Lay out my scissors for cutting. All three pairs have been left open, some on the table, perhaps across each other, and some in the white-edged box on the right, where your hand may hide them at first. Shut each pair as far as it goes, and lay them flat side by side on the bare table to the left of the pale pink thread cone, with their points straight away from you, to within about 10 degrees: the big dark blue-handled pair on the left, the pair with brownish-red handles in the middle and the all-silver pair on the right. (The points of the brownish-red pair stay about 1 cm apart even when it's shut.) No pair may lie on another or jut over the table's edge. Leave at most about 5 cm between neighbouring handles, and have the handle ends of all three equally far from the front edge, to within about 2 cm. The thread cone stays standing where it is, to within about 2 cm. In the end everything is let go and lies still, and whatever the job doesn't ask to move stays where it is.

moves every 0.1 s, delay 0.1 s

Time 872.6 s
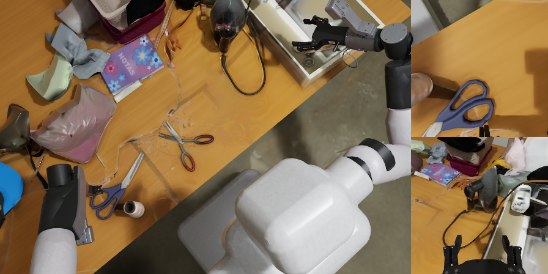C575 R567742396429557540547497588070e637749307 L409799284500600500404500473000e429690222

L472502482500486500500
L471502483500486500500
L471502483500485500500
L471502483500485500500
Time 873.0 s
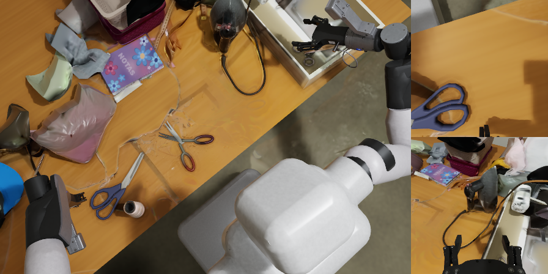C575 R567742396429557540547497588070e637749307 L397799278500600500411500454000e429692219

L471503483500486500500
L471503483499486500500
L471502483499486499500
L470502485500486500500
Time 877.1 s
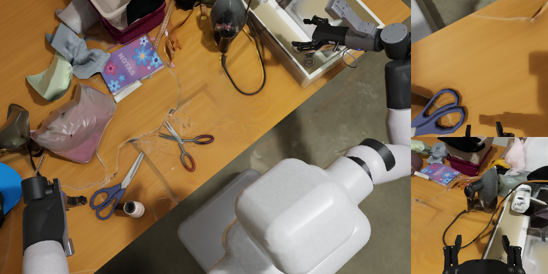C575 R567742396429557540547497588070e637749307 L403796280499600500402499482044e429690220

L530500518500517499500
L529500519500517499500
L528500519500517500500
L529500519500517500500e500500512
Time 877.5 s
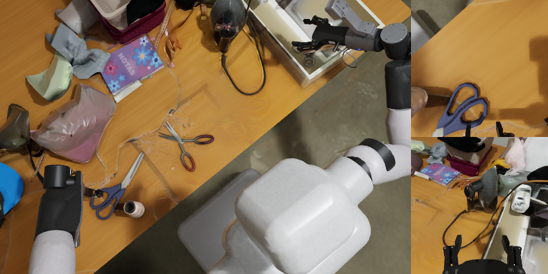C575 R567742396429557540547497588070e637749307 L413796287500600500400500503044e429688223

L529501519500517500500e500501514
L530502519500516499500
L530503519500517500500
L529503518500517500500
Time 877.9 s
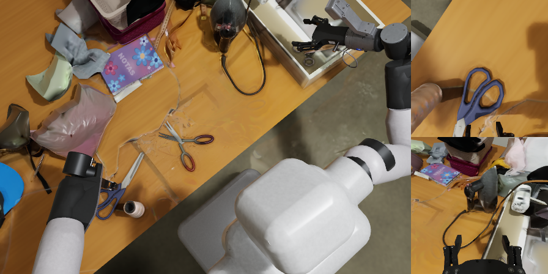C575 R567742396429557540547497588070e637749307 L424796295500600501403499526044e430687229

L519502510499510500500
L515502509499507500500
L516502510500508500500
L518502511500509500500
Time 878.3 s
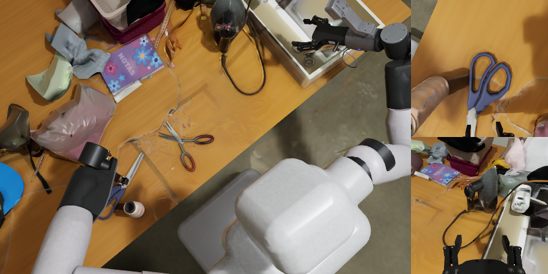C575 R567742396429557540547497588070e637749307 L431796299500600500408499539044e431687234

L512502507500506500500
L510504506500504499500e500507505
L509505504e500508504
L509506504
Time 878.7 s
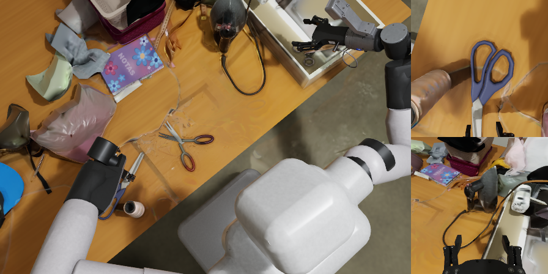C575 R567742396429557540547497588070e637749307 L435797302500600501410500544044e431687237

L507505503499501500500
L506504503
L506504503
L506504503500501500500
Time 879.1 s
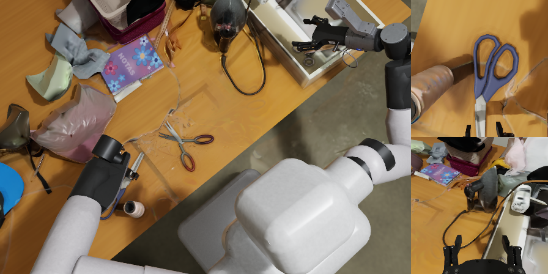C575 R567742396429557540547497588070e637749307 L437798303500600500411500545044e431689239

L506504503
L504502501
L502502500
hold
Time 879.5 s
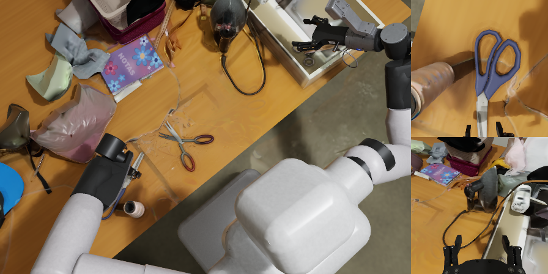C575 R567742396429557540547497588070e637749307 L439799304500600500411500546044e431690240

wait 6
L501505500
L501511501
L502513501500499500500
L501513501
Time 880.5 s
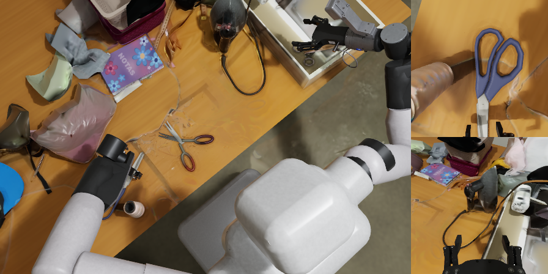C575 R567742396429557540547497588070e637749307 L439803304500600500411499545044e431691241

L501511500
L501509500
L501506500
L501504500
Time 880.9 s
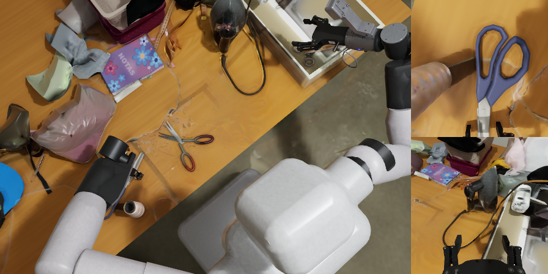C575 R567742396429557540547497588070e637749307 L439806304500600500411500545044e431694242

L500503501500500499490
L500503500500500500490
L500503499500500500484
L501504498500500500489
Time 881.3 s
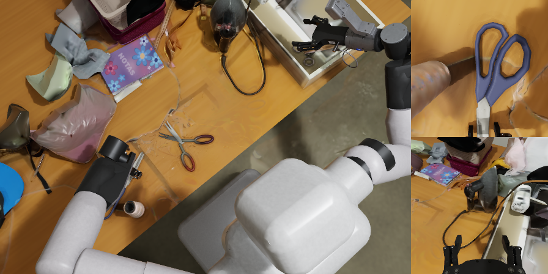C575 R567742396429557540547497588070e637749307 L439807305500600500411500545032e431694243

L500503498500500500469
L500503498499500500474
L499502498499500500482
L499502498500500500482
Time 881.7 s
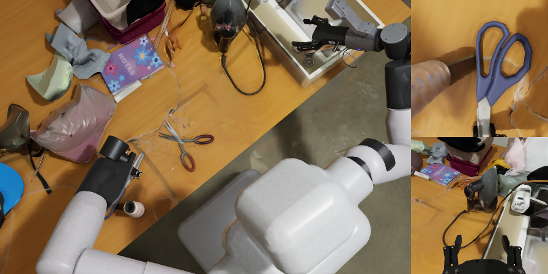C575 R567742396429557540547497588070e637749307 L439807305500600500411500545020e431694243

L499502498500500500482
L499495498
L499489498
L499480499
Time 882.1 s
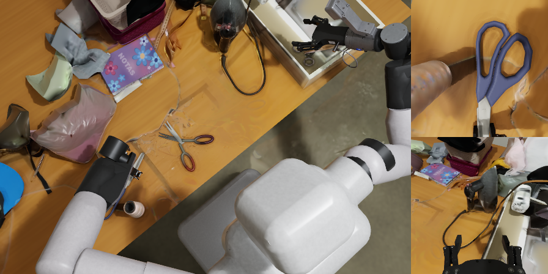C575 R567742396429557540547497588070e637749307 L440806304501600500411501545020e431693242

L498474500
L498482500
L497493501
hold
